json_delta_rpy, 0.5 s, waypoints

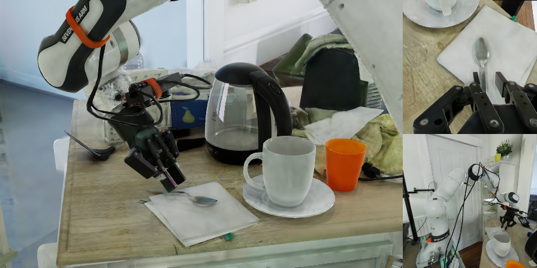R 476 -207 36, -65 0 -76, 0 100 1, 30. Camera 34 573 498, 41 -83 -38, -90 -44 0

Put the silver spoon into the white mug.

{"arm": {"position": {"x": -0.3, "y": -1.3, "z": -16.5}, "rotation": {"roll": -0.5, "pitch": -0.2, "yaw": -0.2}, "grip": 0.35}}
